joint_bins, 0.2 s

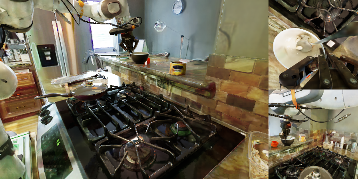R joints -111 -42 112 -79 35 110 -33, 693 249 254, 22 -5 -97, -56 81 -17, 6. Camera 177 -539 384, 52 77 -36, 83 -56 -2

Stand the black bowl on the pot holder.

147 126 127 119 128 135 138 0
